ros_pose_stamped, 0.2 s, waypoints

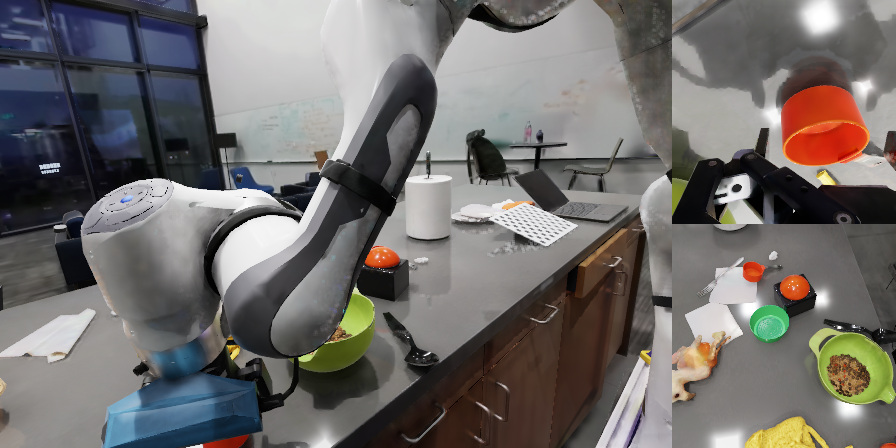R 427 381 36, 28 -18 -94, 52 85 -1, 88. Camera 27 487 397, 74 -62 -25, -66 -75 -8
pose: {position: {x: 0.4267, y: 0.3808, z: 0.0357}, orientation: {x: 0.267, y: 0.949, z: -0.050, w: 0.162}}
gripper: {position: 0.0880}

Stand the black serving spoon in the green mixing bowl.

pose: {position: {x: 0.4119, y: 0.3701, z: 0.1062}, orientation: {x: 0.267, y: 0.949, z: -0.046, w: 0.164}}
gripper: {position: 0.0882}
